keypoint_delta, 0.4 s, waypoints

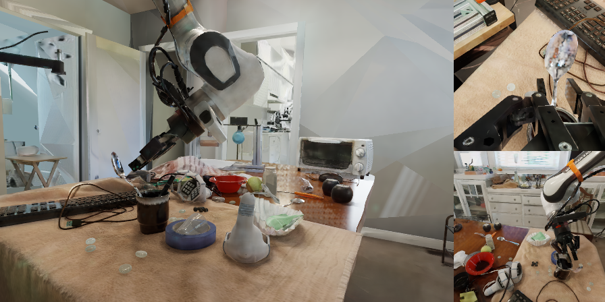R -197 90 560, -76 65 -5, -2 5 100, 25. Camera 244, 0 9 100, 100 -3 0

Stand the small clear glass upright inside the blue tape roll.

R580498558553490392481494452
